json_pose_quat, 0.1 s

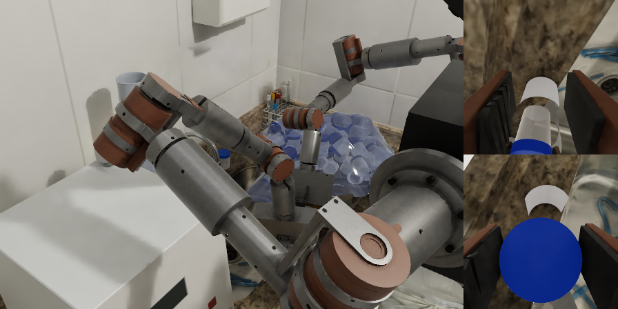R 272 -16 63, -21 58 -79, 94 34 0, 45. L 248 77 65, 0 -23 -97, 93 35 -8, 31. Camera -84 767 815, 50 -69 -53, -81 -59 0
{"right": {"position": [0.272, -0.016, 0.063], "rotation": [0.266, -0.542, -0.775, -0.188], "gripper": 0.045}, "left": {"position": [0.248, 0.077, 0.065], "rotation": [0.066, 0.563, 0.818, -0.096], "gripper": 0.031}}

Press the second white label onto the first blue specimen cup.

{"right": {"position": [0.273, -0.011, 0.063], "rotation": [0.266, -0.542, -0.774, -0.188], "gripper": 0.038}, "left": {"position": [0.248, 0.077, 0.059], "rotation": [0.064, 0.565, 0.817, -0.095]}}
